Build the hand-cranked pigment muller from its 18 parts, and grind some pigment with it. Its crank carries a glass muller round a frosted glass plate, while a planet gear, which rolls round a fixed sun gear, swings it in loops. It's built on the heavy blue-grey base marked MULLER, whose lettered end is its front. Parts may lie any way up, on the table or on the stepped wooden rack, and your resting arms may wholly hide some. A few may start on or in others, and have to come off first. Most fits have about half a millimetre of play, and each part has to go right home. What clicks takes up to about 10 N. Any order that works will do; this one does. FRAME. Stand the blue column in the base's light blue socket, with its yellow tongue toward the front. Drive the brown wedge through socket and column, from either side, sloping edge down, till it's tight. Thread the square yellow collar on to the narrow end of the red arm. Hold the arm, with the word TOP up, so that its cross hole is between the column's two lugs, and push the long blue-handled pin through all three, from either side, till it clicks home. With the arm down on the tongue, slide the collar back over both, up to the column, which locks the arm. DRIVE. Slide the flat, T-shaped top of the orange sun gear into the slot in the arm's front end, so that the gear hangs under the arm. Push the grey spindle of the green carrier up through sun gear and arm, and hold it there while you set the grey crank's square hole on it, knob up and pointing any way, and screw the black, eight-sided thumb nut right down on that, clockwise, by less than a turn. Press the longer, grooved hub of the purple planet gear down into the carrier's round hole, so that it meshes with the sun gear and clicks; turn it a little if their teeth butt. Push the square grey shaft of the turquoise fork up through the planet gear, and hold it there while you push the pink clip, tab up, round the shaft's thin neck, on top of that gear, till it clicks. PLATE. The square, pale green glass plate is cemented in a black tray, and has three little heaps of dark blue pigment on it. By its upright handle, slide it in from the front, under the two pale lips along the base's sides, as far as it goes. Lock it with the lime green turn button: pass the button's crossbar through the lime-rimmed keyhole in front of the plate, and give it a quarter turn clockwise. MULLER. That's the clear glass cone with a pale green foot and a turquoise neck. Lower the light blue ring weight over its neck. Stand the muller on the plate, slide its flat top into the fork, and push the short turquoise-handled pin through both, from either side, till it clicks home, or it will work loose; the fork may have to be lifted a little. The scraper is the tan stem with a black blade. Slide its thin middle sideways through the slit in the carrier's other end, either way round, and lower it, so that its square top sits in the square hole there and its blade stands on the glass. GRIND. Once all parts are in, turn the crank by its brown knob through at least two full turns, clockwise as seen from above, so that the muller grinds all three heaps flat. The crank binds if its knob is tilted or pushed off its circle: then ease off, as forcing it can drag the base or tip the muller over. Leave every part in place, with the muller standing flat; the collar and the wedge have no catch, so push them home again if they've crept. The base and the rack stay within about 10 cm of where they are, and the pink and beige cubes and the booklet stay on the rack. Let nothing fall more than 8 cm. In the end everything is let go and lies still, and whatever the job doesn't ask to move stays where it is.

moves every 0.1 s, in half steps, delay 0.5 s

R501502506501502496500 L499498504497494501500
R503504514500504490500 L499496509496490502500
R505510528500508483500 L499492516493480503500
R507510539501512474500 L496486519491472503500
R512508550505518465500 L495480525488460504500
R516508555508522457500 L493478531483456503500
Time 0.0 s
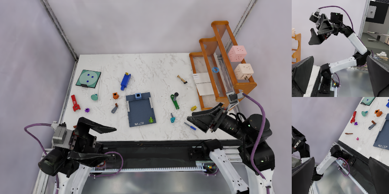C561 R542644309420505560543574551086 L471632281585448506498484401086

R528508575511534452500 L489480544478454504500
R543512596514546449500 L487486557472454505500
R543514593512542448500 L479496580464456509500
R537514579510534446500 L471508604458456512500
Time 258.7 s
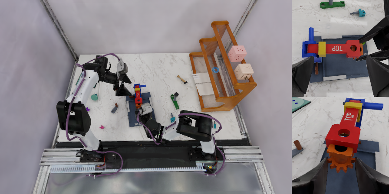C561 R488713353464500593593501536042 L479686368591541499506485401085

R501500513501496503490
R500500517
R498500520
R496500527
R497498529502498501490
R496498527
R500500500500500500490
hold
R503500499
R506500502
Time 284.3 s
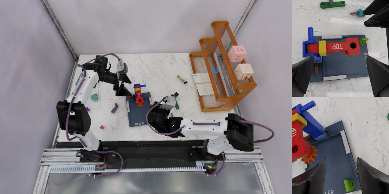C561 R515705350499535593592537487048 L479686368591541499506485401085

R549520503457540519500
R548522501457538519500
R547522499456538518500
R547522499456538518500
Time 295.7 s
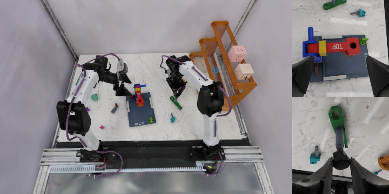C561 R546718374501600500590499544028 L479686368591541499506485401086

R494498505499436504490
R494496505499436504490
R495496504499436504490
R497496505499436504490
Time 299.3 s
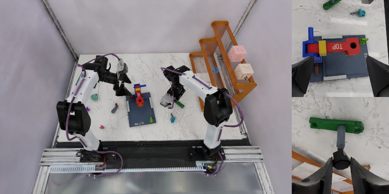C561 R547719372503600499420503560028 L479686368591541499506485401086

hold
hold
R502496501
R502492501
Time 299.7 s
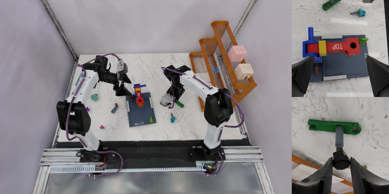C561 R546718372501600500420501560028 L479686368591541499506485401086

R502488501
R501486503
R501482503
R502482501
R503484499
R503488499
R504492498
R503492499
R503492499
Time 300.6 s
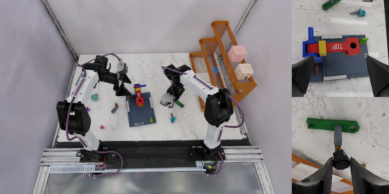C561 R546717373500600501420500560027 L479686368591541499506485401086

R503492499
R503494499
hold
hold
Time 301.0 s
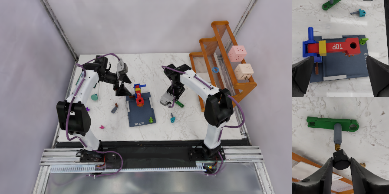C561 R546716373500600501420500560027 L479686368591541499506485401086

hold
hold
hold
R498486499
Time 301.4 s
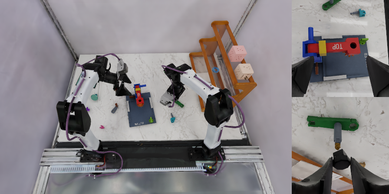C561 R546715373500600500420500560027 L479686368591541499506485401086

R495472497
R473474476501504503490
R453486453499508504490
R457500450498508503490
R445510440496508502490
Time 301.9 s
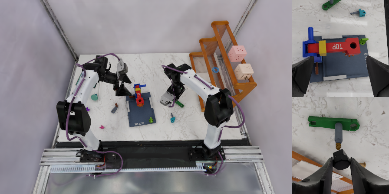C561 R546715373500600500420500560027 L479686368591541499506485401086

R444522434493512503490
R438530428493514503490
R430528422494516505490
R429524424497518508490
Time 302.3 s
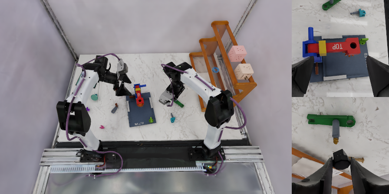C561 R541709370498600504421496562027 L479686368591541499506485401086

R426522427498520510490
R425524426498518510490
R425526426496518509490
R425526426496520509490
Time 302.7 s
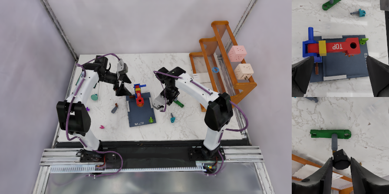C561 R533710361499600503424497565027 L479686368591541499506485401086

R425528426496520509490
R424530428496520509490
R424532428497520508490
R425544429497518508490
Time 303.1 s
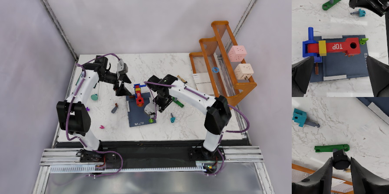C561 R523711351496600504428494569027 L479686368591541499506485401086

R427556430495518507490
R429564434497518505490
R441580435497518505490
R451590437496516502490
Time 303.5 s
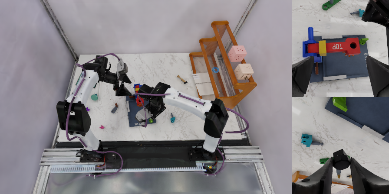C561 R513711341491599505433490574027 L479686368591541499506485401086

R461590444497514501490
R467574463499510502490
R473570472499508502490
R480566476499506502490
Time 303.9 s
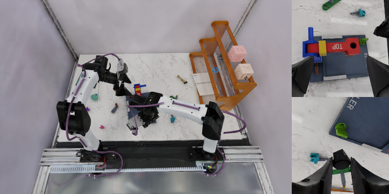C561 R502714330487599505438488578027 L479686368591541499506485401086

R483568476
R483566476
R486562478
R490558483
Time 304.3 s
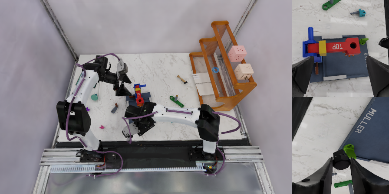C561 R499721324486599505442488581027 L479686368591541499506485401086

R495558487
R496558488
R496558488
R496556488
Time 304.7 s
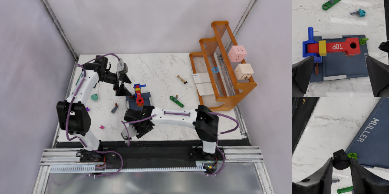C561 R497726322485599505444487582027 L479686368591541499506485401086

R496550488
R498544489
R499542487
R501540488
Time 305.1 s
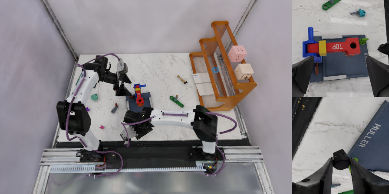C561 R496728321484599505445487582027 L479686368591541499506485401086

R502540487
R502540487
R504536488
R500522493
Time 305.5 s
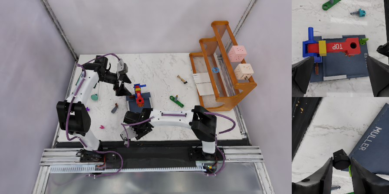C561 R496729321484599505445487582027 L479686368591541499506485401086

R497506501
R496496502
R499496502
hold
